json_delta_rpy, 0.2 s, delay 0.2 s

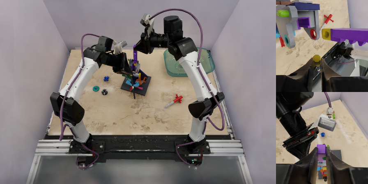R 396 19 409, 32 91 -27, 94 -34 -3, 16. L 343 54 271, 22 -74 -64, -30 -67 68, 13. Camera -155 12 954, 48 0 -87, 0 -100 0

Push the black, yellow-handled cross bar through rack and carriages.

{"right": {"position": {"x": 1.5, "y": 0.4, "z": -4.4}, "rotation": {"roll": 0.1, "pitch": -0.1, "yaw": 0.2}, "grip": 0.00}, "left": {"grip": 0.00}}
